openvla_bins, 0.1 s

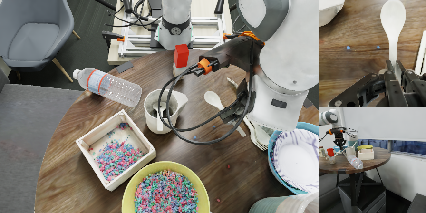R 172 28 507, -7 41 91, 88 -41 25, 11. Camera 535, 0 -45 -89

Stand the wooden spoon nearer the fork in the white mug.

122 124 118 115 135 129 0
